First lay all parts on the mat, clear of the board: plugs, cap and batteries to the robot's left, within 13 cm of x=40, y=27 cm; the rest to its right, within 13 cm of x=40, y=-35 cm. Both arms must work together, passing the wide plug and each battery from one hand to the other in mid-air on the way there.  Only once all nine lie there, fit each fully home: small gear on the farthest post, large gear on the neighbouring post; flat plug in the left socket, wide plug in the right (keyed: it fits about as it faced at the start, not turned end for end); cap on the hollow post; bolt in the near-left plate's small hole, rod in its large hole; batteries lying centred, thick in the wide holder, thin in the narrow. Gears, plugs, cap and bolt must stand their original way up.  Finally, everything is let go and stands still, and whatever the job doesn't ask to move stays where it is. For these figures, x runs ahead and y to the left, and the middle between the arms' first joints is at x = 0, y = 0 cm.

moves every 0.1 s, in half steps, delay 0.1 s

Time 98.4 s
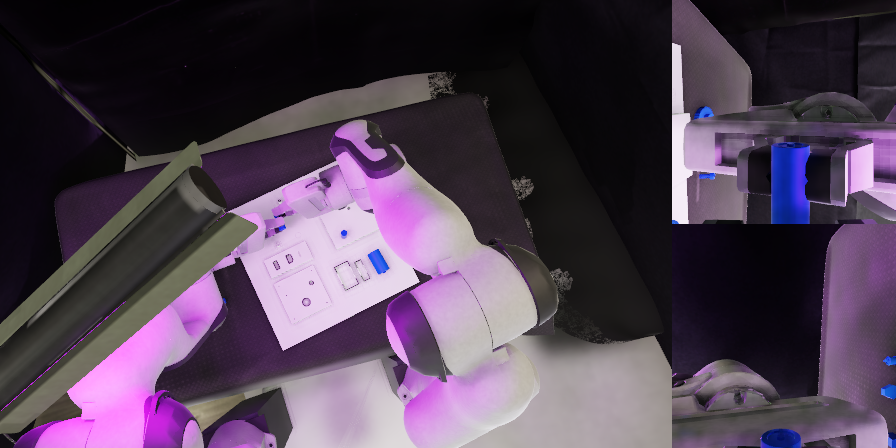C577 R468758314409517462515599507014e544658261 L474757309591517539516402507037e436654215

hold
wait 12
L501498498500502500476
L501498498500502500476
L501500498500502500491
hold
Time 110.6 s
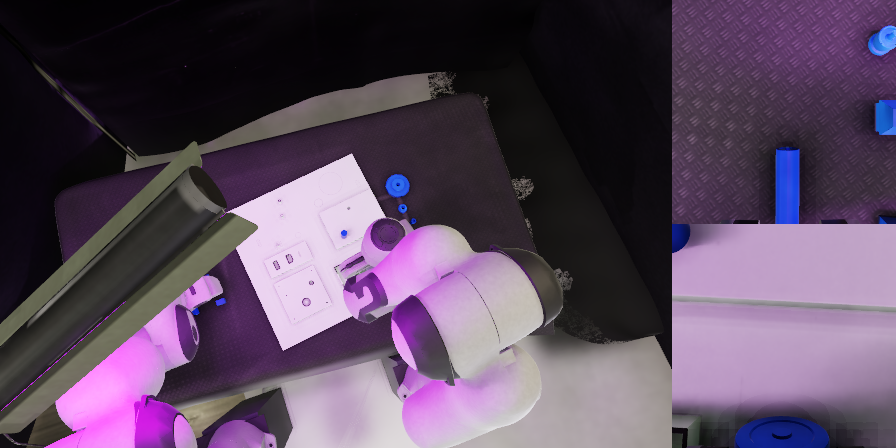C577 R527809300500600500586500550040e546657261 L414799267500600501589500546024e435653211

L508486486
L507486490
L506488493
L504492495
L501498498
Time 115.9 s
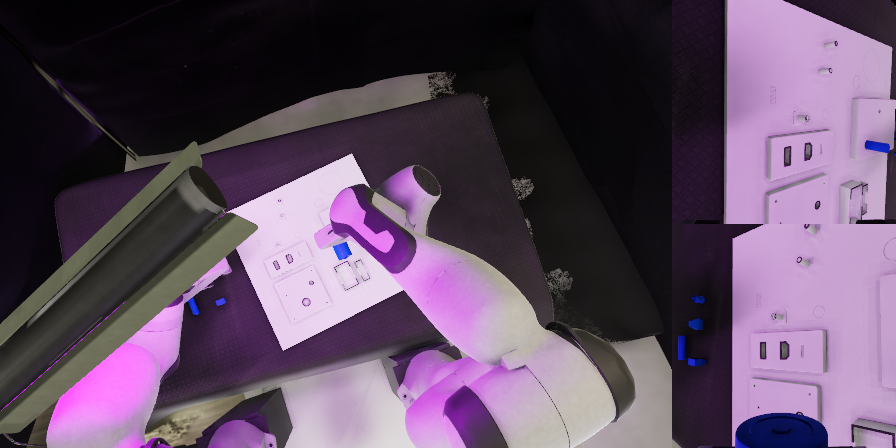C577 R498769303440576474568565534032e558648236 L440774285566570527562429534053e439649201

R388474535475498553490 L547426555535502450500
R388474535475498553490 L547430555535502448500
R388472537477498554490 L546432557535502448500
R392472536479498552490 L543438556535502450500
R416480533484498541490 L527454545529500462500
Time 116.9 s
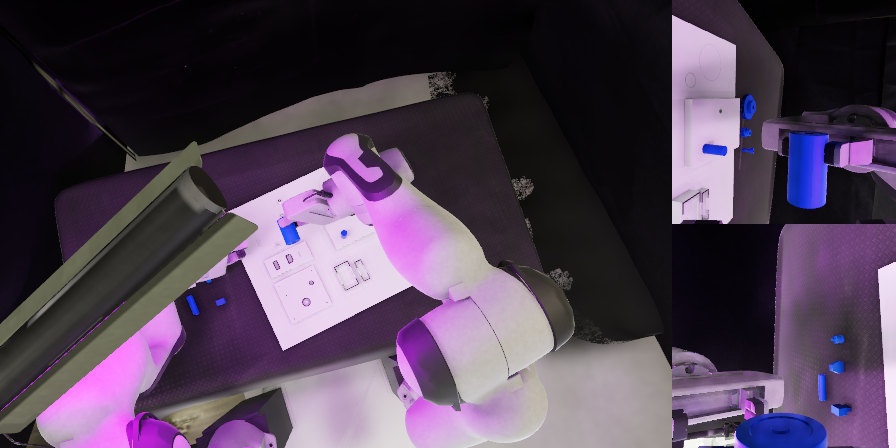C577 R471762310414534463532594512032e546654254 L455757297590525536521403515053e436651207

R450482517494498528490 L500478521520498489500
R456484517495498526490 L498482516517496492500
R460484518495498524490 L496482515516496494500
R462482518495498524490 L494482513516496494500
R462482516495500524490 L494480513516498494500
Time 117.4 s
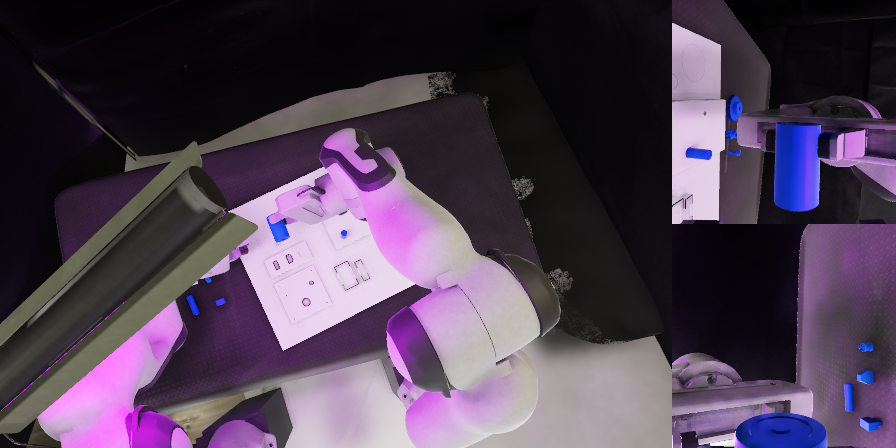C577 R467760310412526461525596508032e544656258 L456756298590521537518402512053e435652209

R465484515498500522490 L495486511512498495500
R471486513499498518490 L496492507507498496500
R476486512500498516490 L497496503
R478486512500498515490
R480486511500498515490
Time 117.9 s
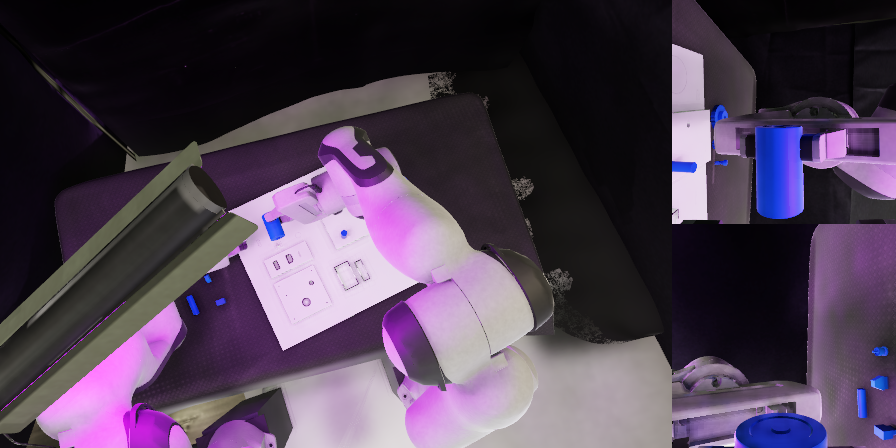C577 R465760311411523461522597506032e543657259 L455754299591517539515401507053e435652209

R480486511500498515490
R483490510501500511490
R490496507502500507490
R495500503
hold
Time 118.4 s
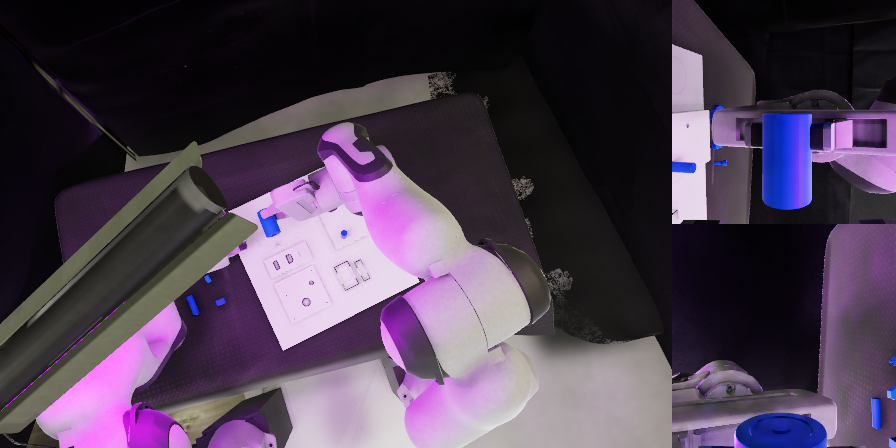C577 R462758313410518461516598507032e542658261 L455754299591517539515401507053e435652209

hold
hold
hold
L518504516
L534508528
L536508529
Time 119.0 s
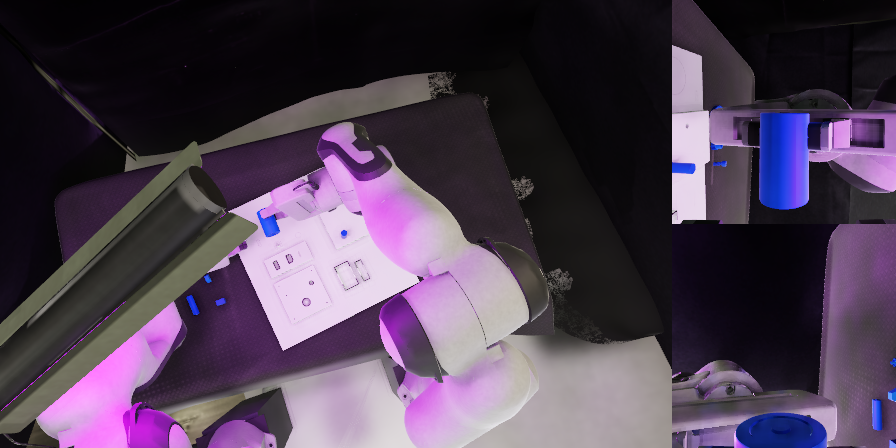C577 R462759313410517461516598507032e542659261 L456754300590516540514401507053e435652210

L544514529
L542518528
L541518526498500506500
L535518522498500506500
L530516519500500506500
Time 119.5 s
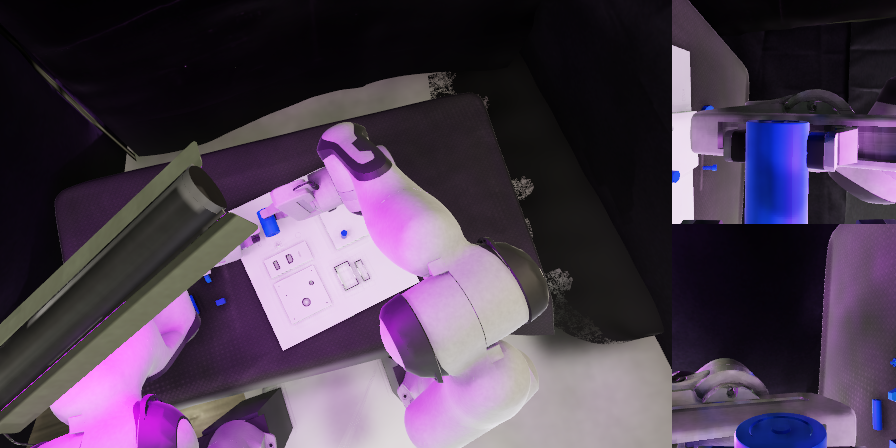C577 R462759313410517461516598507032e542659261 L463755304591515539513401507053e436653213

L524514517500500506500
L523514515500500506500
L521514514500498506500
L523514515500498506500
L521514512500498506500
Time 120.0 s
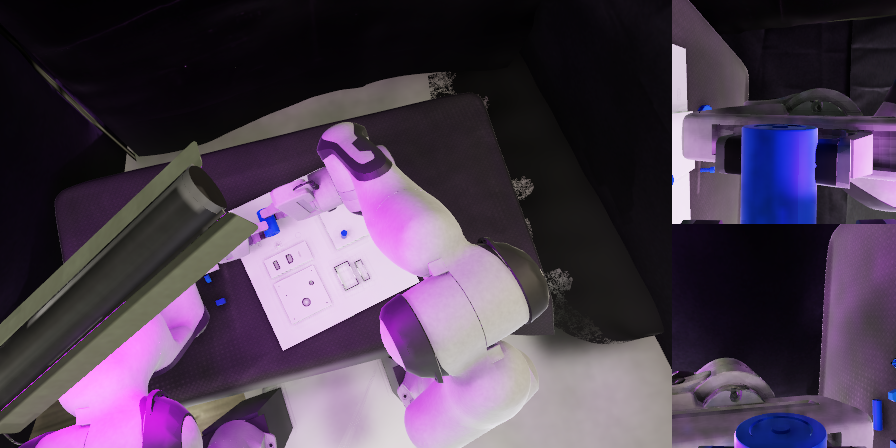C577 R462758313410517461516598507032e542659261 L466755306591515539513401507053e436654214

L518512509500500506500
L512510508500500506500
L509510507500500506500
L507510506500500506500
L505510505500500506500
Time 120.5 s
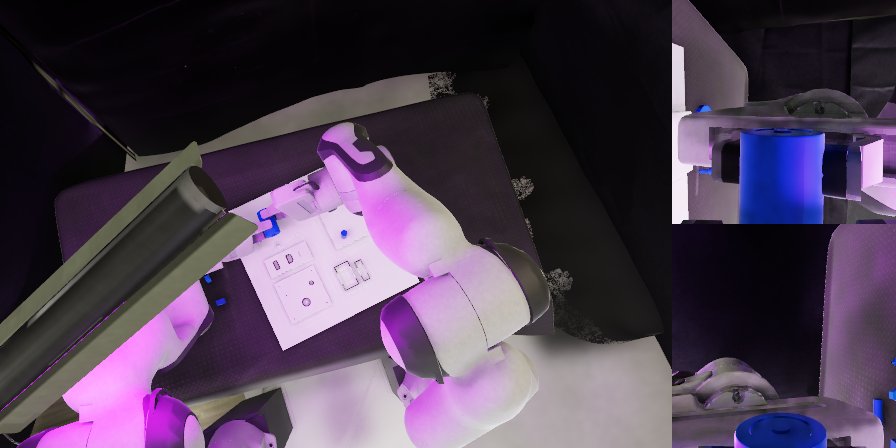C577 R462758312410517461516598507032e542658261 L468756307591515538513401507053e437654215

L505508505
L503506503
L501502502
hold
hold
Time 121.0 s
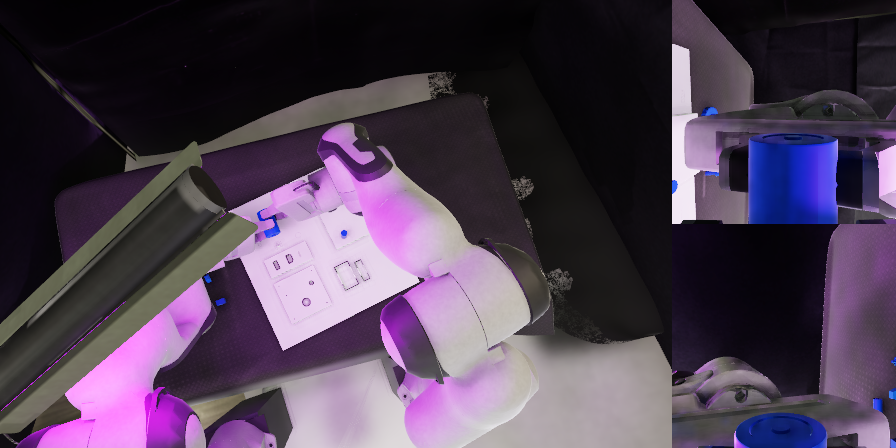C577 R462758312410517461516598507032e542658261 L469757307591517538516401507053e437654215

L500500500500498500478
L500500500500498500478
L501500498500500500490
hold
hold
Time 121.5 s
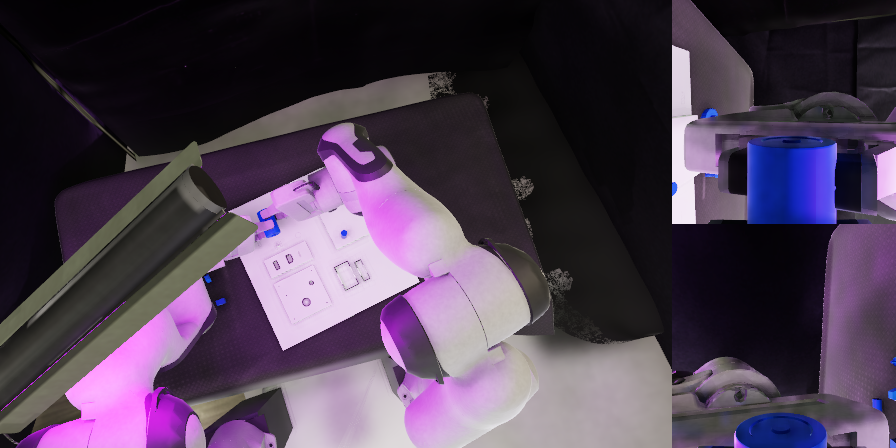C577 R462758312410517461516598507032e542658261 L469757308591517539516401507033e437654215

hold
L501500498500500500468
L501500498500500500468
L501500498500500500469
hold
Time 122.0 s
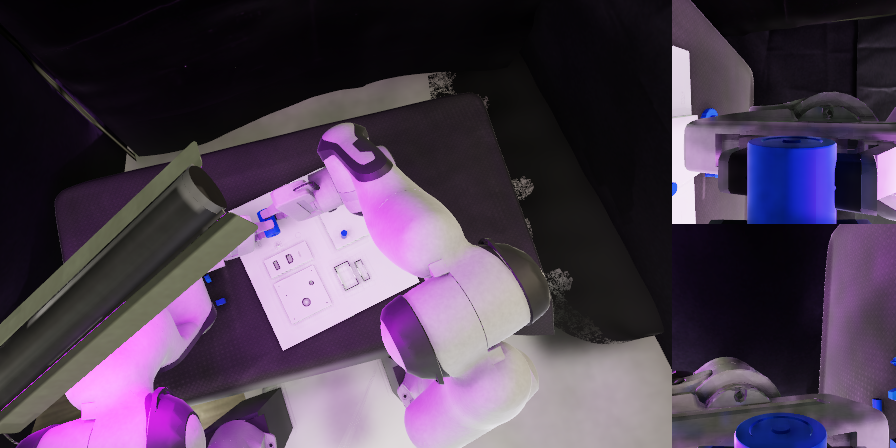C577 R462758312410518461516598507032e542658261 L469757308591517539515401507032e437654215

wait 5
R499500502498500499523
R499500502498500499523
R499500502498500499523
R498498499498500499505
hold
hold
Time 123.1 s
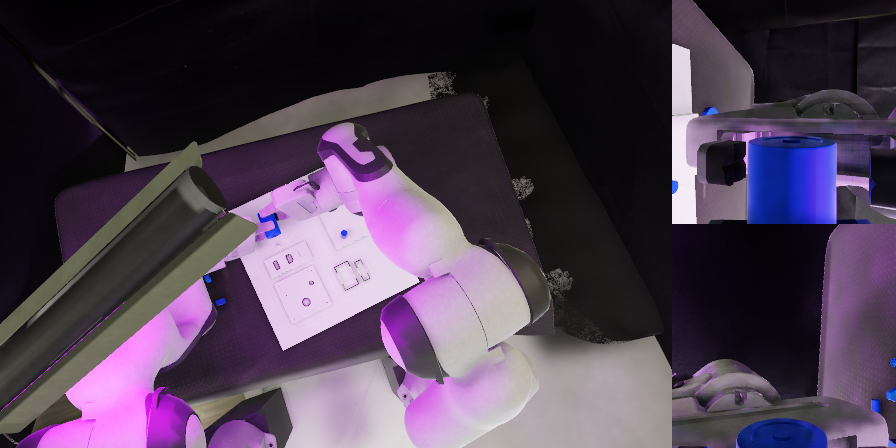C577 R462758313410518461516598507055e542658261 L469757307591517539516401507032e437654215

hold
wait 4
R511498505
R522496510
R543492518 L487494496
R560488523 L474492491
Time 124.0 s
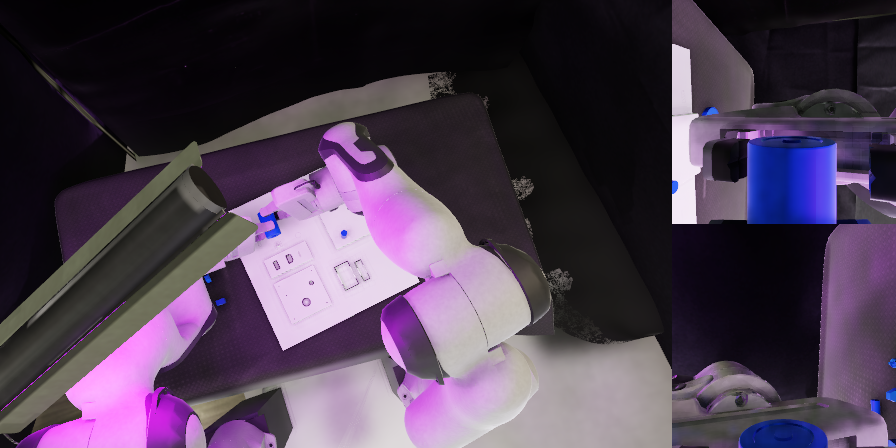C577 R464758314409518463517598507055e543658261 L469757307591517539516401507032e437654215

R565504514506496487476 L451508482492500514490
R564524501511494474476 L431524470486500527490
R557540489517494463490 L419536463479500538490
R551548481520494458510 L416540458476500541490
R535534479515494467500 L439524464481500530490
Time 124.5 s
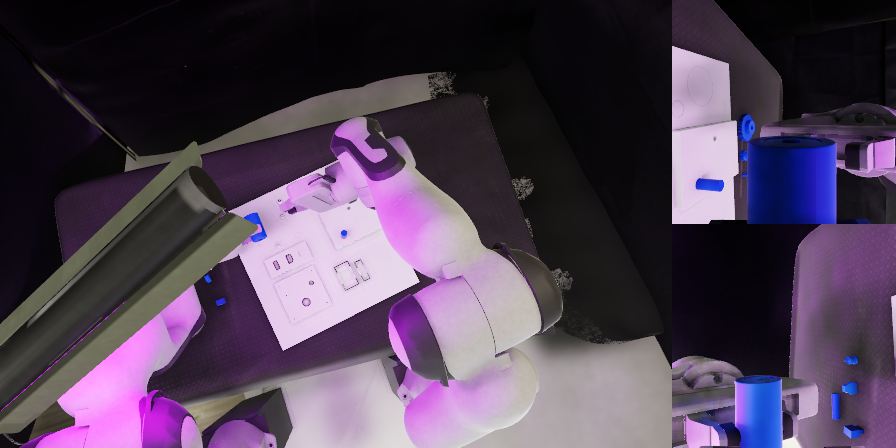C577 R474763317414535464532594514032e545656259 L457763305586534539532406513032e436653213

R535534479516494465500 L442526463479500531490
R539540480517496461500 L436532461476500535490
R534534483515496469500 L450526465479500530490
R537538479515496467500 L441528465479498531490
R543544481517494461500 L436534461478498535490
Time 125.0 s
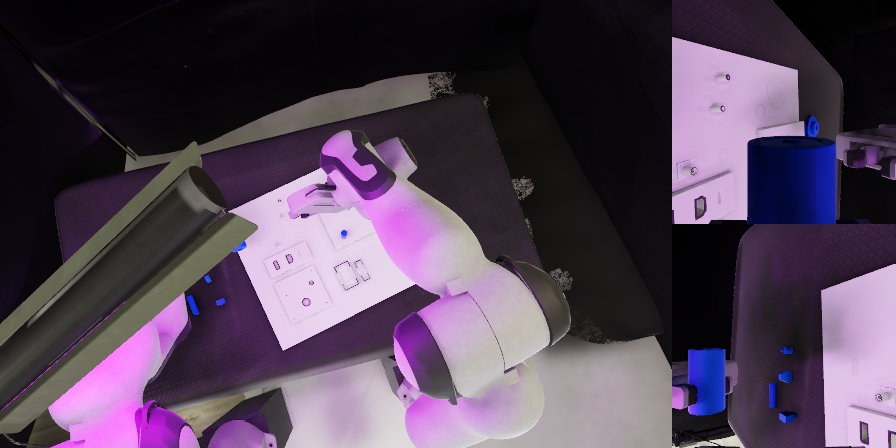C577 R479769316423555468550583523032e546654254 L447770301576554535550416522032e436652210

R536536483513494468500 L449526467480498528490
R536538481514494466500 L443528465479498531490
R540542482517496463500 L436534463478498535490
R534534483513496468500 L448526469482498528490
R535538481515496467500 L443530465481498532490
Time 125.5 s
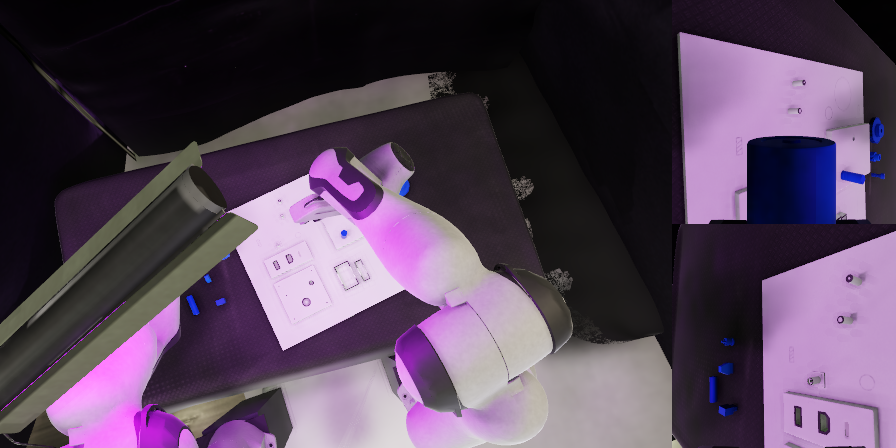C577 R486777315437573474566568531032e546653252 L436776296562573529566431530032e436652209

R539542480517494461500 L436536463478496535490
R532536482513494468500 L448528469479498530490
R535538479514494464500 L445532468479496531490
R539542480517494461500 L437540466478496535490
R534534483513496468500 L450534471481498530490
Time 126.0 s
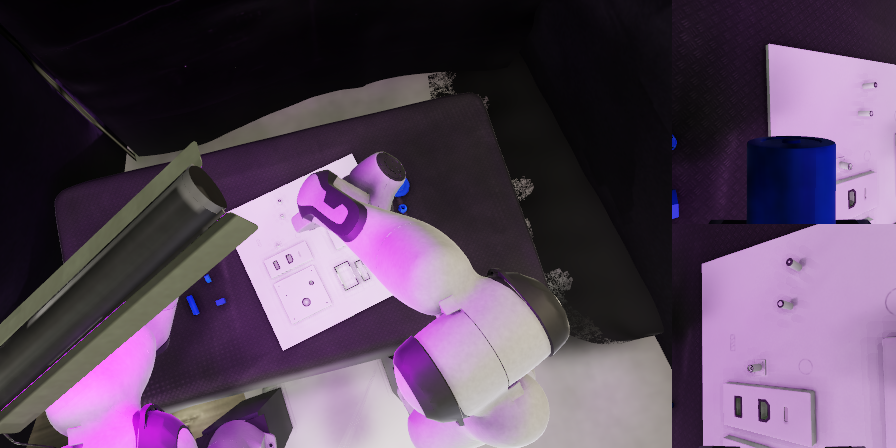C577 R492783314455587481579549538032e545653250 L425782292545587522578450537032e436652210

R537536479514496466500 L444540472479498531490
R543538481517494461500 L436548470477496537490
R538532484513494468500 L449542475481496530490
R541532478514494466500 L445546474481496532490
R551534481517496463500 L437552472477496537490
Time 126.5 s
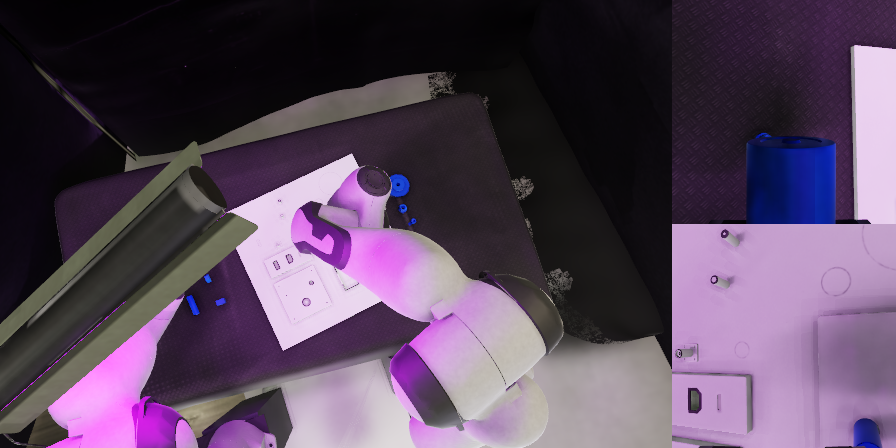C577 R498789312474596489586529542032e544653249 L414788287527596513586470542032e435653212

R544528483513496468500 L448542477481496530490
R549530481514496466500 L450556478481494532490
R551530481516496465500 L456564479480494534490
R546526484513496468500 L464560482483496531490
R532522484508498479500 L479564488488496521490
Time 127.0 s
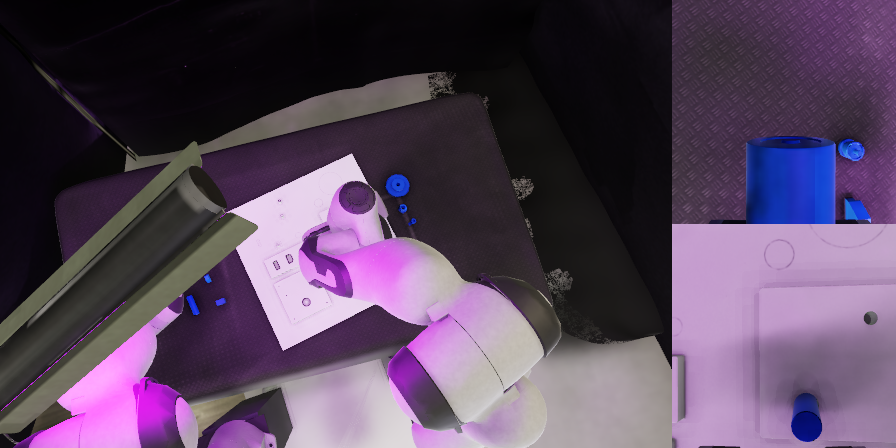C577 R506793311495600499589505545032e543653248 L405796283506600503589493544032e434656218

R518516488503498490500 L487562494492496512490
R512512493 L489558495494496507490
R512510495 L488548499496496505490
R512510495 L491542502
R512510495 L493536504
